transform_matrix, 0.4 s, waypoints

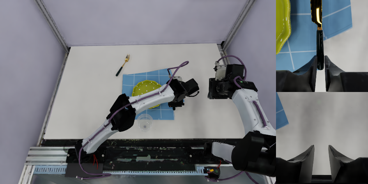R 282 -346 130, 51 1 -86, 1 -100 0, 30. L 266 -158 55, 40 -9 -91, -2 -100 9, 14. Camera -113 14 860, 50 3 -87, 1 -100 -3
right matrix: 0.858 0.008 0.513 0.282 0.005 -1.000 0.007 -0.346 0.513 -0.004 -0.858 0.130; gripper: 0.030
left matrix: 0.918 -0.019 0.396 0.266 0.017 -0.996 -0.088 -0.158 0.396 0.088 -0.914 0.055; gripper: 0.014

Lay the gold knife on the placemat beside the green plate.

right matrix: 0.859 0.010 0.513 0.282 0.007 -1.000 0.007 -0.346 0.513 -0.003 -0.859 0.130
left matrix: 0.915 0.000 0.403 0.264 -0.002 -1.000 0.004 -0.145 0.403 -0.004 -0.915 0.037; gripper: 0.000
